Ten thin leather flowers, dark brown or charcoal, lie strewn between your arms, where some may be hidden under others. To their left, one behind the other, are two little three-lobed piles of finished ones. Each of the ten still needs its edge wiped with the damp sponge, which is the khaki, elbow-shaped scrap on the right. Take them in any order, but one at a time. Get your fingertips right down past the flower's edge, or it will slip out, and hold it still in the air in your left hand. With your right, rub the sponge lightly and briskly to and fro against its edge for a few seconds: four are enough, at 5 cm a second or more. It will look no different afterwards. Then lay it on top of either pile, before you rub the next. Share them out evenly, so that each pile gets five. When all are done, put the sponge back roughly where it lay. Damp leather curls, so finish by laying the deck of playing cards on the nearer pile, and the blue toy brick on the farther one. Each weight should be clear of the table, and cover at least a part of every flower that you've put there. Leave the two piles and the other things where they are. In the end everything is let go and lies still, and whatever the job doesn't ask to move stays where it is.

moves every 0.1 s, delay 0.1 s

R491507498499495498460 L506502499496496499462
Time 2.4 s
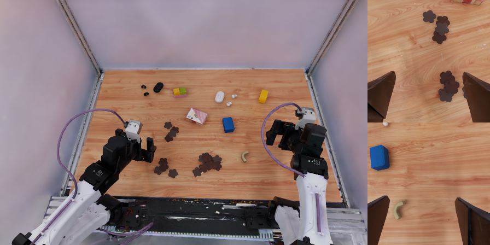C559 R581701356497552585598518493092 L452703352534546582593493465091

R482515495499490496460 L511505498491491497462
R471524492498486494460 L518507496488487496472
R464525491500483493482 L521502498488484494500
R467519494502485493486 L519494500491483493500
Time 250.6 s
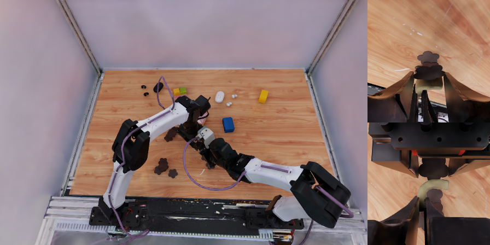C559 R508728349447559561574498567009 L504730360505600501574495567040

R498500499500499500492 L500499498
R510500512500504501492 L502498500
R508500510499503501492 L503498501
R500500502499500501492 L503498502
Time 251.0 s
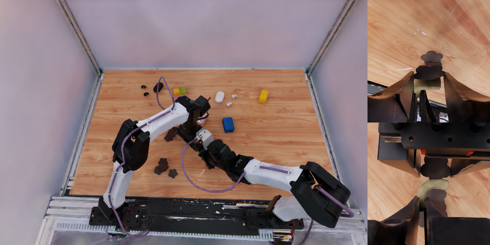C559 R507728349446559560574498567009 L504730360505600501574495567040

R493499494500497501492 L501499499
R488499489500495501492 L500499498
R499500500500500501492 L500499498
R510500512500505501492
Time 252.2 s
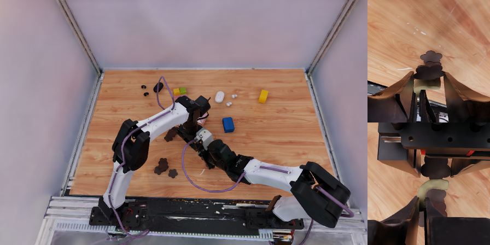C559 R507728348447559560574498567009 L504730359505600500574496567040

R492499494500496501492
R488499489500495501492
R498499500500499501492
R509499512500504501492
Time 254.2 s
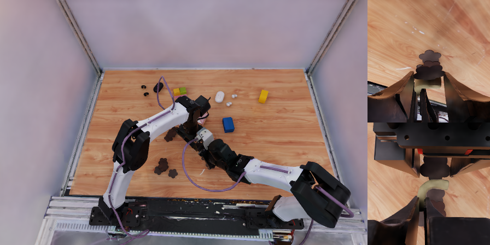C559 R508728349447560560574498567009 L504730360506600501574495567040

R500498504
R497498500500499501492 L498500498
R495498498500498501492 L498500498
R495498499 L498500498
R496498500 L498500498
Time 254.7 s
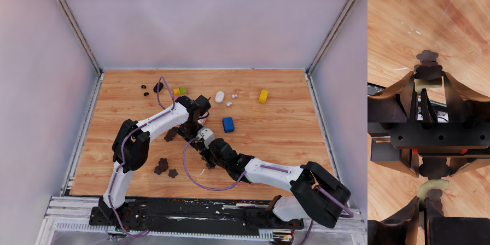C559 R508728349447560560575498567009 L504730360506600501574495567040

R496498500 L498500499
R497498501
R497498501
R497498501
R497498501
R498498501
R498498501
R498498501
R498498501
R498498501
R498498501
R499498501
R499498501
R499498502
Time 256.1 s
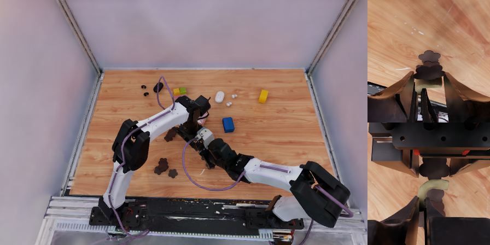C559 R507728349447560560574498567009 L504730359505600500574496567040

R499498502
R499498502
R499498501
R499498501
R499498501
R499498501
R499498501
R499498501
R499498501
R499498501
R510497502501502501492 L489500501500503500490
R521495502501503501492 L476500503500506501490
R534494503501505501492 L463501496500508501490
R545494501501506500492 L453503488500509502490
R552504495498505497492 L448504486501509503490
R554519486494503493492 L450502491504509502490
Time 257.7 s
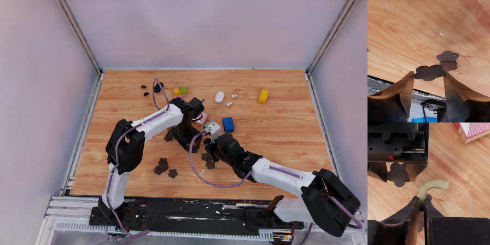C559 R513719354447551567578500562009 L496730354505600494579500562040

R554528481491501490492 L451503493506509502490
R555532479490501490492 L450506491506509502490
R543534477489499490492 L461506496506507502490
R542534476488499491492 L461508496506507503490
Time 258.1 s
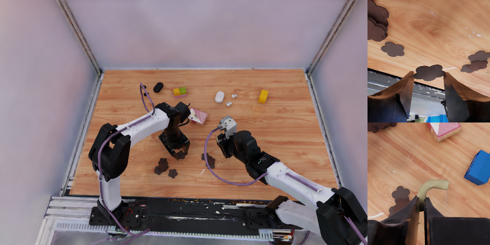C559 R527715357451548573583499556009 L482729347505600493584499554040

R540534475488499491492 L461510495506507503490
R543534475487499491492 L456513491505507504490
R539533475488500492492 L459511493505506504490
R532534474487499493492 L468514499505506504490
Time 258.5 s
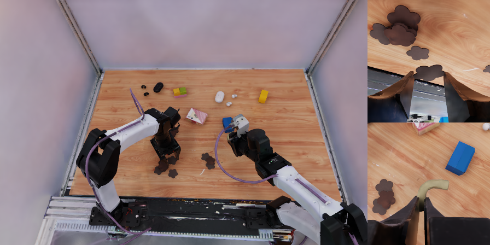C559 R538713358455548576585497552009 L473730342505600493587499549040

R526536473486498493492 L475518503505506504490
R524537473486498494492 L478522503505506505490
R522537474486498494492 L478522504505504505490
R518535474487498495492 L480519505505503505490
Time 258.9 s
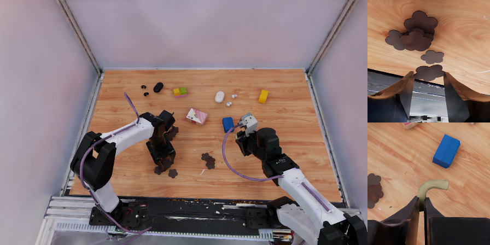C559 R543713357457549576586496551009 L470733340506600493590498544040

R514535474487498496492 L481517507505503505490
R510535474487498496492 L483513508505502505490
R508535475487498496492 L484514508505501505490
R505535475487497496492 L484516508505500505490
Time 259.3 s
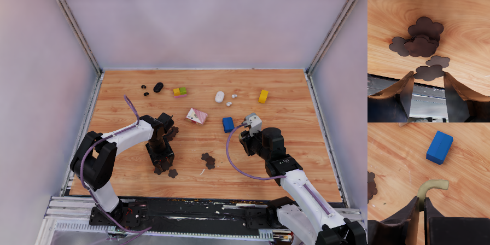C559 R547713357458549576587496550009 L469735339506600493591498541040

R505535475487497496492 L484515507504499505490
R505535476487498497492 L484515507504499506490
R505534476488498497492 L485514507504499506490
R505531478489498497492 L485513506503499506490
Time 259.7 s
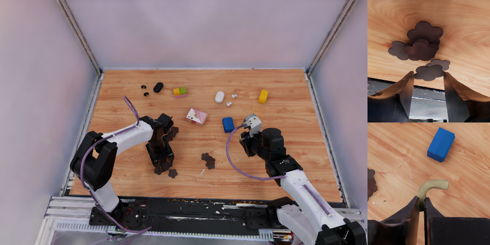C559 R547715356458552575586496551009 L469737340506600494591497541040

R503522483491499498492 L484513506503499506490
R502511491495499499492 L484513506503499506490
R500504496 L484512505503499506490
R500502499 L484512505503499506490
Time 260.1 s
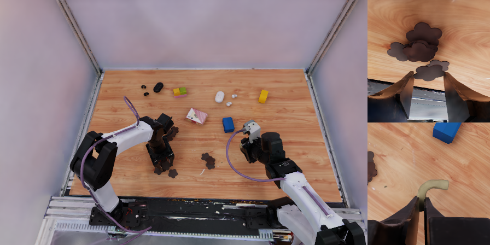C559 R548722351458559569585499553009 L468737340507600494591496541040

L485510505503499506490
L490507505503499505490
L494504504502500503490
L498502502
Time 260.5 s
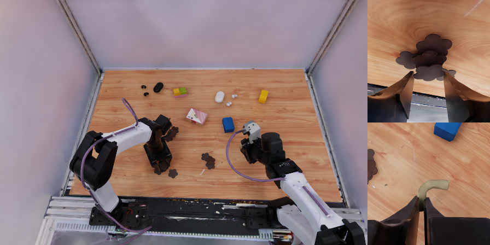C559 R548722351458559569585499553009 L465739341503600496591499542040

hold
hold
L500501498
L500501498
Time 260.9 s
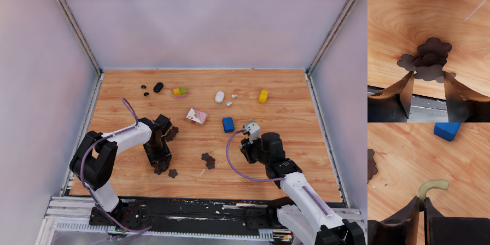C559 R548722351458559569585499553009 L465740342502600498591499542040

L500501498
hold
hold
hold
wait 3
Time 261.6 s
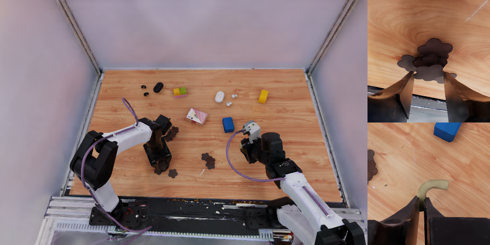C559 R548722351458559569585499553009 L465740341502600497591500542040

hold
hold
hold
L500500500500500500515
L500500500500500500515
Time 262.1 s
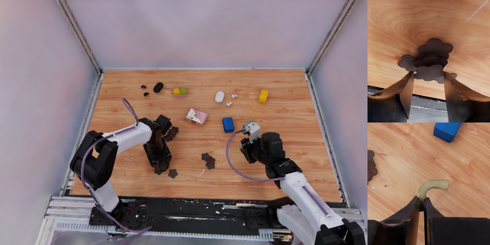C559 R548722351458559569585499553009 L465740341502600497591500542040

L500500500500500500513
hold
hold
hold
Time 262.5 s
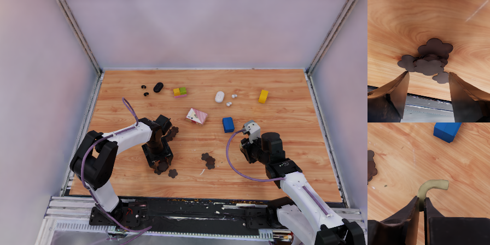C559 R548722351458559569585499553009 L465740341502600497591500542053

hold
L502488500
L504475500
L519471503501498500500
L534468506502497499500
L543471507502496499500
L547481502501495500500
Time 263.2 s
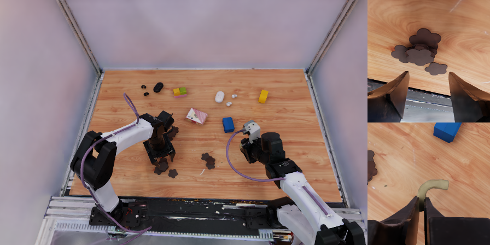C559 R548722351458559569585499553009 L472733344503600500591497542053

L546489500499494502500
L547492501499493502500
L536491501500494501500
L536491502500494501500
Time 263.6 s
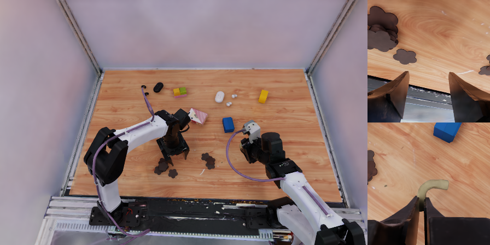C559 R548722351458559569585499553009 L484732345503600499590498544053

L537491502500493501500
L546492504501494500500
L538494501501495500500
L536494499501495501500
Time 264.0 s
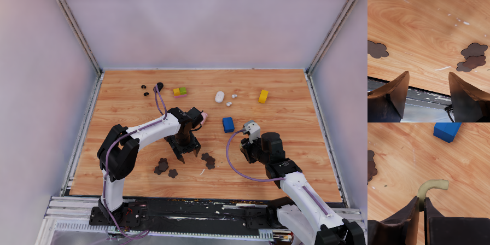C559 R548722351458559569585499553009 L495732346503600499588498547053

L537493500500494501500
L543493503501494501500
L537495501501496501500
L528499497501495502500
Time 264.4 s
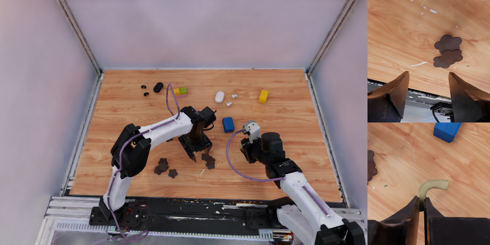C559 R548722351458559569585499553009 L508733348504600500586497551053

L521500497501495502500
L520500499501495502500
L520500499502496501500
L516499499502497501500
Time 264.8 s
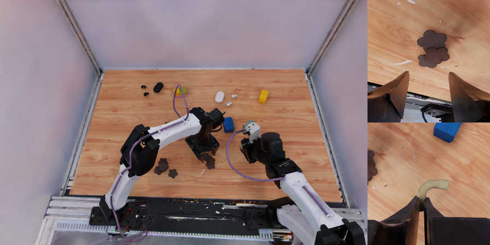C559 R548722351458559569585499553009 L514735348503600500584498554053

L510500497
L507500498
L506501499
L506504499
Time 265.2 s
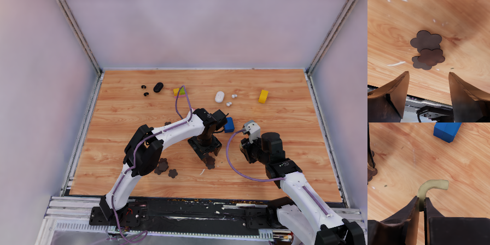C559 R548722351458559569585499553009 L515736348502600500584498555053

L506506499
L505506498
L505505497
L504503497
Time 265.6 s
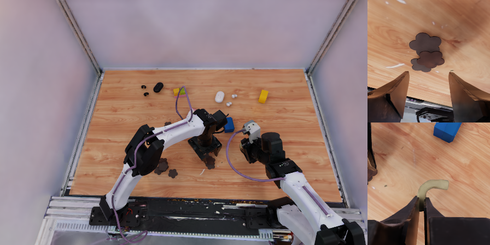C559 R548722351458559569585499553009 L515737348502600500584498555053

L504502497
L504501497
L503501496
L503501496
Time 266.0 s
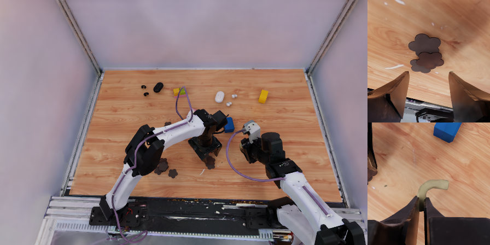C559 R548722351458559569585499553009 L515738348502600501583498555053

L502501498
hold
hold
hold
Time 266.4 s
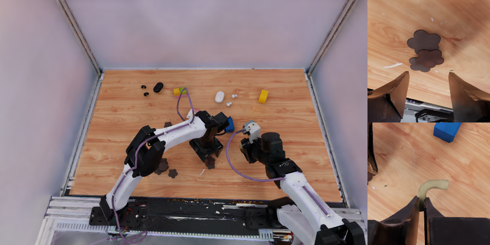C559 R548722351458559569585499553009 L516738347501600501584498555053

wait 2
L499505500
L499508500
L499509501
L501508501
L501507502
